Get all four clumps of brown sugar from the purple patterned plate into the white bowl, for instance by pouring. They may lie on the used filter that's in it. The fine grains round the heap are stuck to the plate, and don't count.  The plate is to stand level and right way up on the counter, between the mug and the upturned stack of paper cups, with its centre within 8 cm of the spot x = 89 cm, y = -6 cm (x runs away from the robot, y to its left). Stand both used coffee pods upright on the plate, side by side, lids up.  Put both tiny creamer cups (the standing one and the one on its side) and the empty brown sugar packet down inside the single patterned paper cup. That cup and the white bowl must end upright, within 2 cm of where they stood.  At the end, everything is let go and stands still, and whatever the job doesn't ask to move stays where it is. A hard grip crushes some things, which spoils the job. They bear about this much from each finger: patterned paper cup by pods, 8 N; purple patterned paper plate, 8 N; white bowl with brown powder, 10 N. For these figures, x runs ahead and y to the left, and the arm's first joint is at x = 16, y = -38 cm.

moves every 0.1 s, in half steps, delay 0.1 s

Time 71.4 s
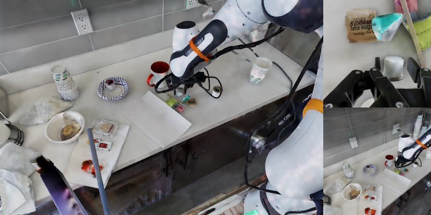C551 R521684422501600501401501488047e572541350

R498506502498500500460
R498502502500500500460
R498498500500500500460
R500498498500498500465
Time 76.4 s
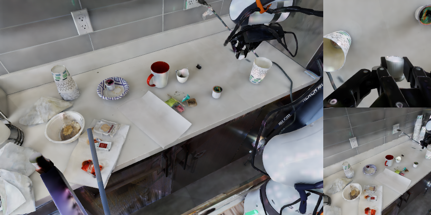C551 R589642440505599509401506488030e588525328

R647508557
R633518559
R619528557
R579536548
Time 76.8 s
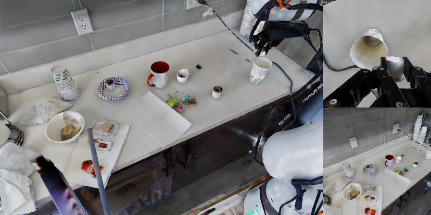C551 R612641444506599511401507488030e593526330

R546542540
R516546532496498503490
R504548528494498503490
R501554526494498503490
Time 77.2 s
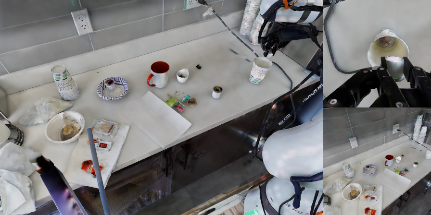C551 R620645446505599510401506487030e596529334

R501560526492498503490
R501564526493498505490
R501568526493498505490
R503566526493500505490
